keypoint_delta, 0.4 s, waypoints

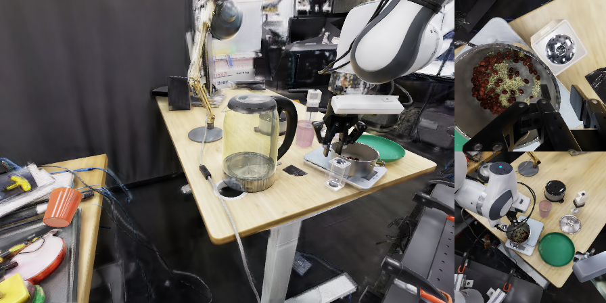R 289 309 534, 0 100 0, -100 0 6, 30. Camera 388, -1 49 87, 100 1 0

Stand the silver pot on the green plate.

R499499501471500501530500498
